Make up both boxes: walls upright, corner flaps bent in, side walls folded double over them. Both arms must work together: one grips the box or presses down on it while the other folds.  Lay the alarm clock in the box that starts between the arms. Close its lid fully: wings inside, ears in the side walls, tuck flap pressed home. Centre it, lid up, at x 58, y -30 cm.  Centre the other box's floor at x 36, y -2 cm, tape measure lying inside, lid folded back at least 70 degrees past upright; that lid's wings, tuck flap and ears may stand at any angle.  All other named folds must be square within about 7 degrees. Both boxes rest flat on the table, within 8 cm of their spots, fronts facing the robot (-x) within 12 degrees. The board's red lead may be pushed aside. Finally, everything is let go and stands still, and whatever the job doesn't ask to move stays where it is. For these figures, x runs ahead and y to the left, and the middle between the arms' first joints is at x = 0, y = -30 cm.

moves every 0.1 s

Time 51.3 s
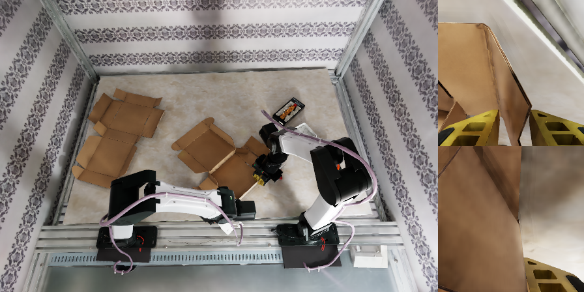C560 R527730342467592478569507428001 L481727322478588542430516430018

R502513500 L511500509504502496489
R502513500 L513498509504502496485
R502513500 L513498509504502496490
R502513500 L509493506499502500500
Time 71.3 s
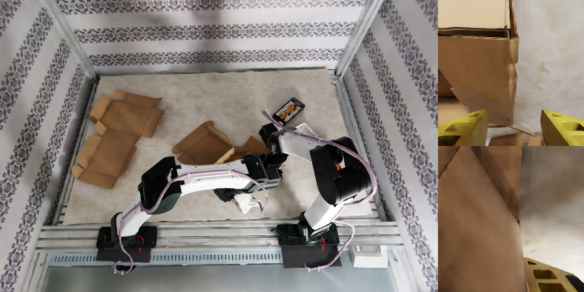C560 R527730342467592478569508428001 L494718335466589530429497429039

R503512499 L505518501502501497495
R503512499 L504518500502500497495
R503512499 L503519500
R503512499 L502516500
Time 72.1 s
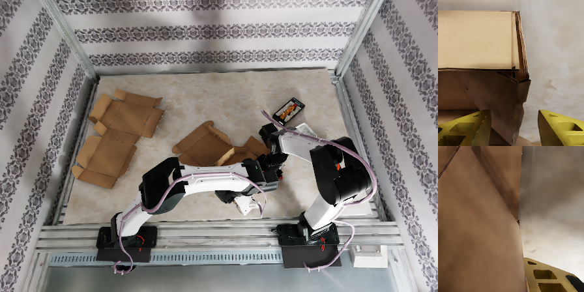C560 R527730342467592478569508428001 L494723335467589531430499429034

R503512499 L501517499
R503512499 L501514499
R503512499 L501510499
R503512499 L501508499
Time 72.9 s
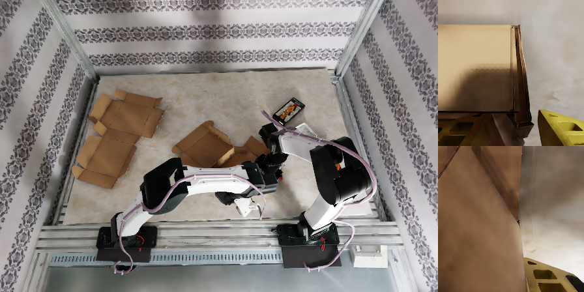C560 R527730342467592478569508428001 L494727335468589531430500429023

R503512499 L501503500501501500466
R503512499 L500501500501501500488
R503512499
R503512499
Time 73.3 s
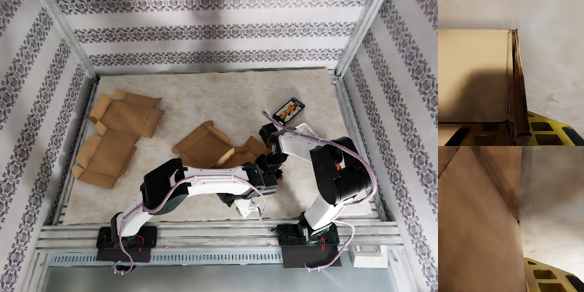C560 R527730342467592478569508428001 L494727334468589532429500430005

R503512499
R503512499
R503512499
R503512499
R503512499
R503512499
R503512499
R503512499
R503512499
R503512499
R503512499
R503512499
R503512499
R503512499
R503512499500501498519
R503512499500501498519
R503510499500501498514
R502503501
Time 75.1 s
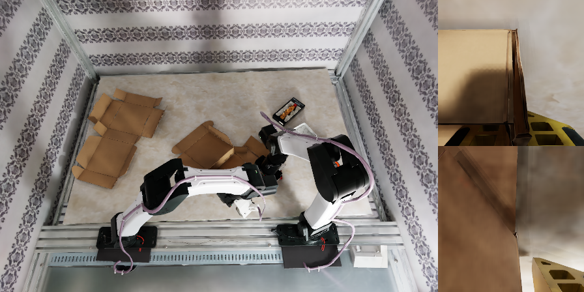C560 R527732342467591477569507428019 L494727334468589532429500430005

R502503501
R502503501
R502502501
R502503501
R502489501
R502475501
R502461501
R502449502502501498500
R502443502503501498500
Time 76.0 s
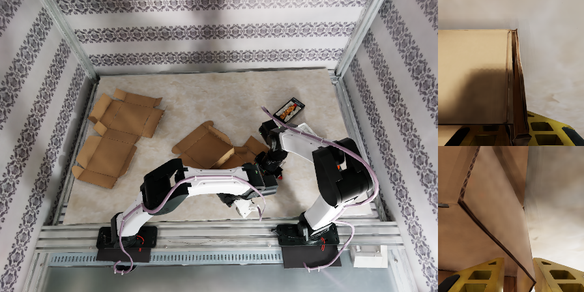C560 R526725344466592478569508428020 L494727334468589532429500430005

R504443497
R515455497502494499500
R523464500505487501500
R531472502507481502500
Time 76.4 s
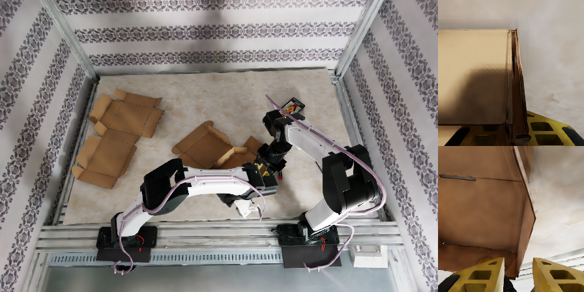C560 R529715345466591478573511432020 L494727334468589533429500430005

R534474505509478503500
R533473507511475504500
R532474508512473505500
R531475507511472505500
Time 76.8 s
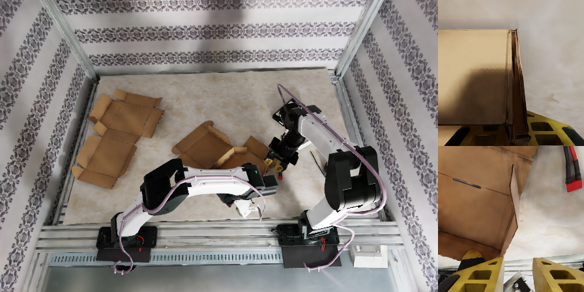C560 R538710349464591481584522450020 L494727334468589533429500430005

R529477507511471504500
R522481508510471504500
R515485510509471504500
R503490514509472504500
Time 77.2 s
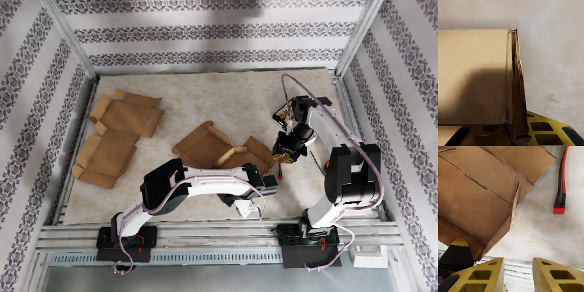C560 R543706354463591481592532476020 L494727334468589533429500430005

R495492518509473504500
R486495522509474505493
R480495525510474505493
R475496526510474506493
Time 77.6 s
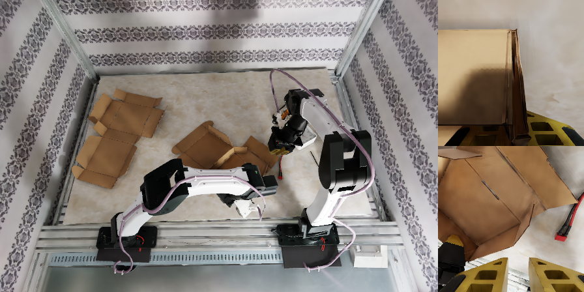C560 R539708361464591479593537503013 L494727334468589533429500430005

R474496528511475507500
R473496531512476508500
R472496532512476509500
R470495533513476510500
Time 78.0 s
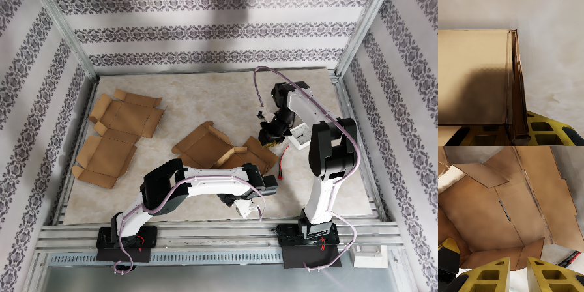C560 R532710370465591477587540528011 L494727334468589533429500430005

R469495533512476510500
R477493523510482508500
R479494520509484508495
R481494517507485508495
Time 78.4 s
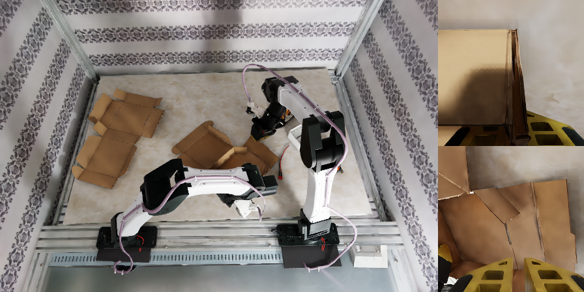C560 R526712378464591478578542547005 L494727334468589533429500430005

R480495519507485508500
R484495513505489506500
R487496507504491505496
R489496506503493505500
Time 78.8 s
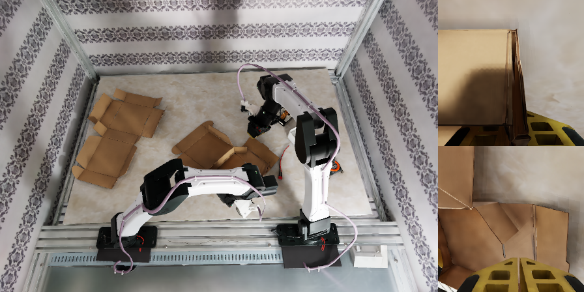C560 R523714382464591478571542557000 L494727334468589533429500430005

R489497508503494505500
R489498508503495505500
R488498508503496505500
R488497509504496505500
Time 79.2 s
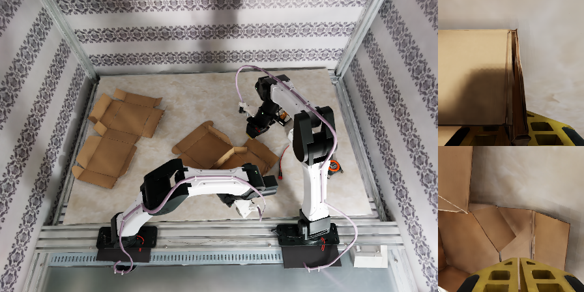C560 R522717382464590476567542560000 L494727334468589533429500430005

R487497510504496505500
R489495510504497505500
R490493508504498504500
R491491507503499504500
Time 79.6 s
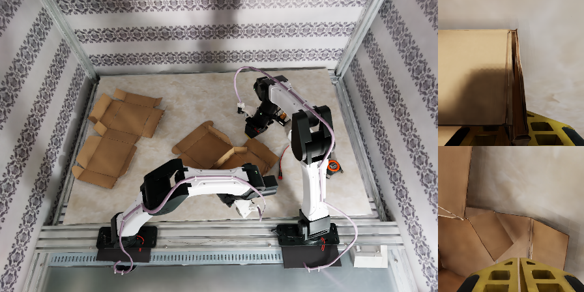C560 R521718383464590477566542562000 L494727334468589533429500430005

R492490506503499504500
R492490505503499504500
R492491505502499504500
R493492504502499503500
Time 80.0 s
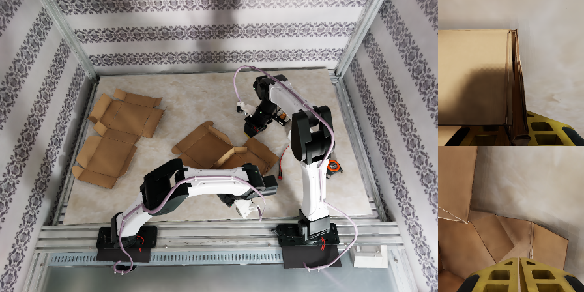C560 R519717385462590478564542564000 L494727334468589533429500430005

R495494502
R498498499
hold
hold
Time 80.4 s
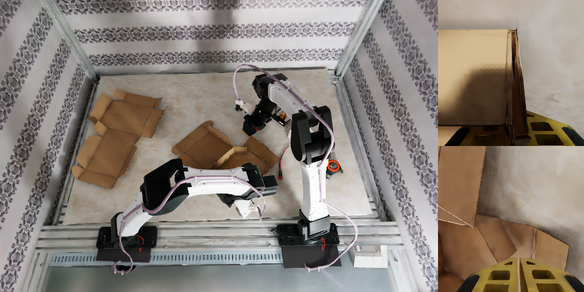C560 R518716385461590479563543565000 L494727334468589533429500430005

hold
R499510495
R496520491
R492530489
R490531490
R490522497
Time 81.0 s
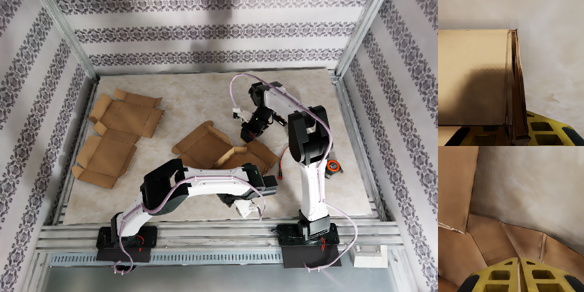C560 R516723381462589476562543565000 L494727334468589533429500430005

R494514501502502501500
R498509502501503500500
R502507494500503500500
R504507487499503499500
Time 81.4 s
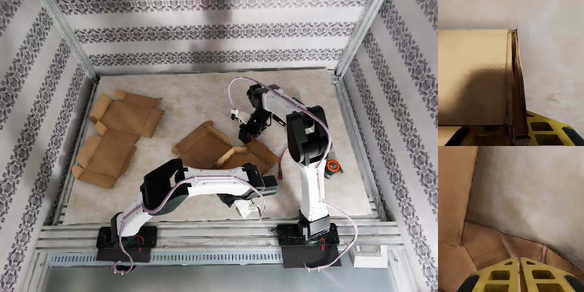C560 R515726381461589478562543566000 L494727334468589533429500430005

R505505485499503499500
R502497489
R500491493503502501500
R498487493504502501500
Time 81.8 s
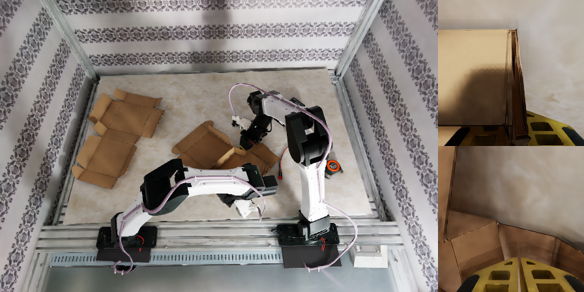C560 R516729377462589474562545564000 L494727334468589533429500430005

R498487492504502501500
R499488493504502501500
R498489493504502501500
R498490494503503501500
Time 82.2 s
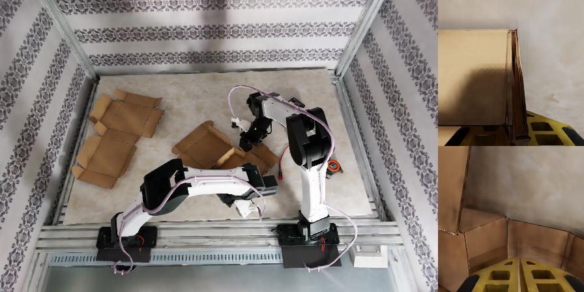C560 R515729375462589475562544565000 L494727334468589533429500430005

R498490496503503501500
R499490498503503501500
R500489499503502501500
R500489499503502501500
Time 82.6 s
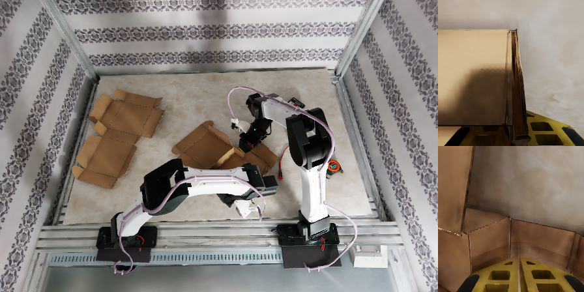C560 R515729374462589475562544564000 L494727334468589533429500430005

R500489499503502501500
R500489499503502501500
R500491500503502501500
R500495500
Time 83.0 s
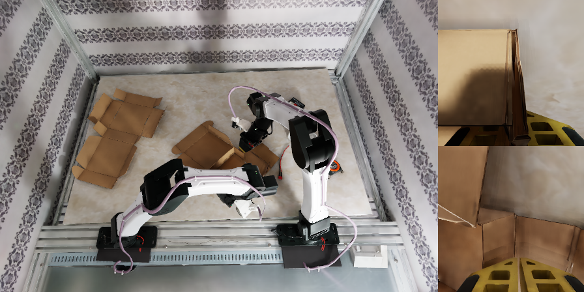C560 R515726374461589478563543565000 L494727334468589533429500430005

hold
hold
hold
R508492506
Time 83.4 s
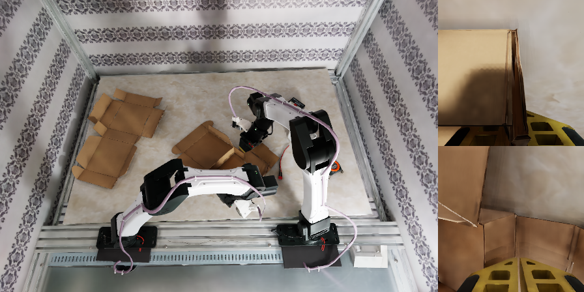C560 R515726374461589479563543564000 L494727334468589533429500430005

R515483511
R525480500
R533481487
R534486476
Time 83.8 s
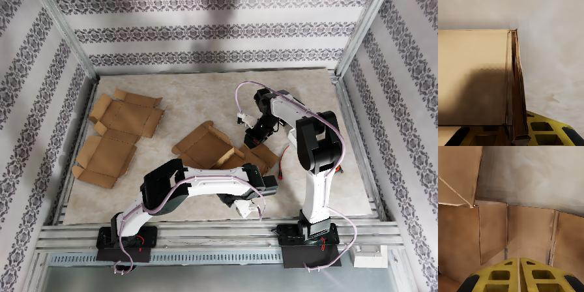C560 R520721374460589481564542564000 L494727334468589533429500430005

R534489467497498498500
R534492467497497498500
R533494468497497498500
R535494468498497498500
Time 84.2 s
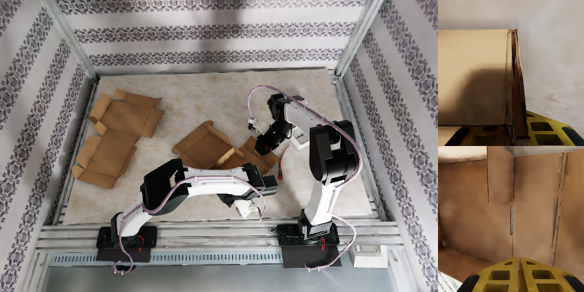C560 R529718365459589481564543564000 L494727334468589533429500430005

R537493467498497498500
R535494468498497498500
R536493467497497497500
R536494465497496497500
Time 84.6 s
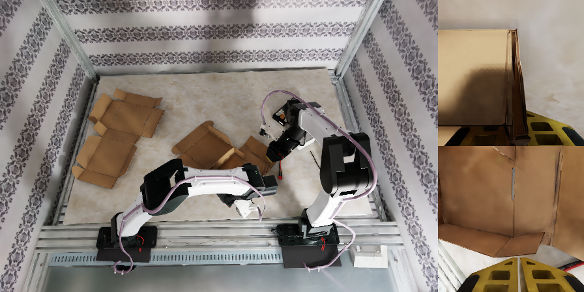C560 R538715357457589483564543564000 L494727334468589533429500430005

R535495465496496496500
R521509471496496496500
R507522477496496496500
R498533482496496496500
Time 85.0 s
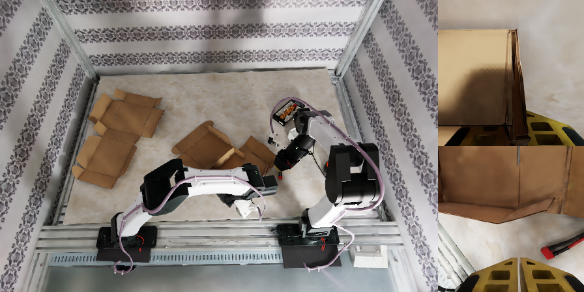C560 R543718349458588480563545563000 L494727334468589533429500430005

R493537490499497496500
R496526498501498496500
R501517503500500497500
R503510516500500497500
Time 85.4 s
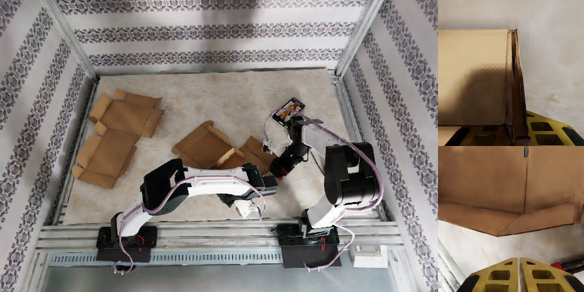C560 R540723347458589480562544565000 L494727334468589533429500430005

R503509524498500497500
R499507530498500497500
R496505533499500497500
R487504522499500497500
